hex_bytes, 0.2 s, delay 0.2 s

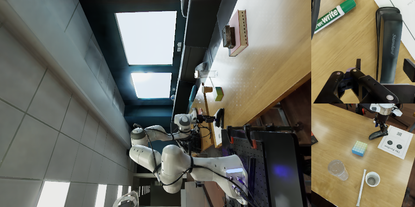R 1286 450 -20, -5 100 0, 96 4 -28, 73. Camera 514, 99 -4 -12, 4 100 0

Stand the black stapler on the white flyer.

7FA7FE84B81580B7F12D7
